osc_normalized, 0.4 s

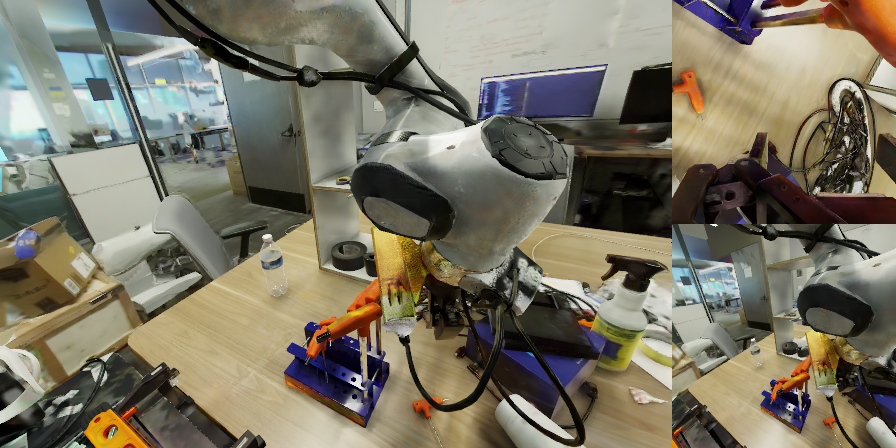R 526 -235 211, 38 30 -87, 71 50 49, 75. Camera 134 -344 553, 73 54 -42, 56 -82 -8

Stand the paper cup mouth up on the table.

[-0.149, -0.434, -0.309, 0.023, 0.095, -0.906, -0.84]
